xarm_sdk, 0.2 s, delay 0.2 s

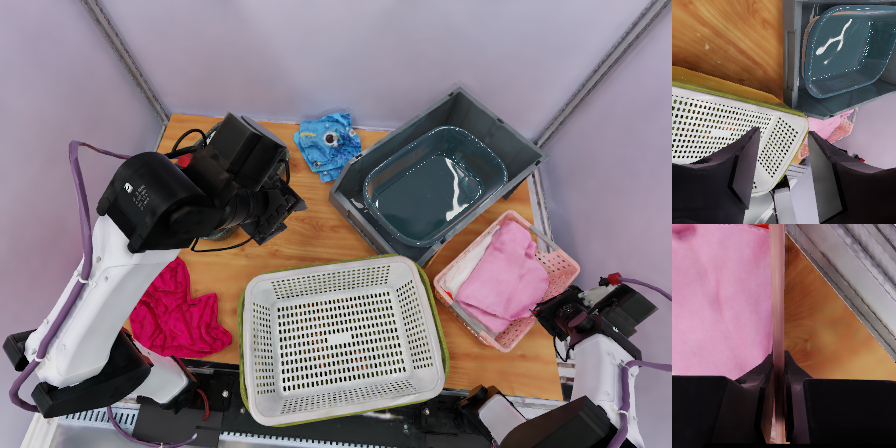R 229 -461 56, 54 -16 -82, -67 -67 -31, 5. L 281 80 341, 53 -16 -83, 59 -64 50, 45. Camera 39 -11 831, 42 2 -91, 8 -100 1
right.set_servo_cartesian([228.9, -460.8, 55.6, -159.6, -28.3, -55.0])
right.set_gripper_position(50)
left.set_servo_cartesian([281.0, 80.0, 341.2, 149.0, -14.2, 51.1])
left.set_gripper_position(436)

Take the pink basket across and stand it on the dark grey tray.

right.set_servo_cartesian([230.3, -452.0, 100.0, -156.2, -28.7, -56.0])
right.set_gripper_position(0)
left.set_gripper_position(432)
